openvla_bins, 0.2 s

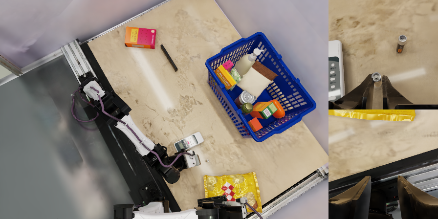R 156 372 957, 25 20 95, 18 95 -25, 33. L 131 210 1121, 89 -15 43, 27 94 -22, 9. Camera 1184, -1 -24 -97

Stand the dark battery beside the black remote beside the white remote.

128 128 128 128 128 128 98 128 129 132 128 128 128 0
